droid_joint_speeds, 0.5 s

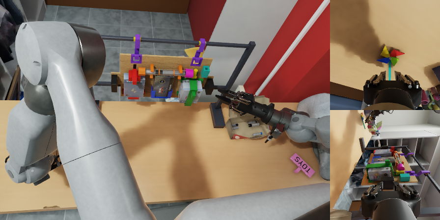R joints 33 19 -111 99 -25 18 47, 499 -148 198, 55 84 -1, 3 -1 100, 31. L joints 126 74 2 -110 -13 29 -24, 423 526 31, 50 27 -82, -47 88 0, 28. Camera 15 232 873, 53 -20 -83, -16 -98 14

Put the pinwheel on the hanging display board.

[0.00, 0.00, 0.00, 0.00, 0.00, 0.00, 0.00, 0.66, 0.08, -0.03, -0.04, 0.11, 0.00, -0.02, 0.02, 0.69]
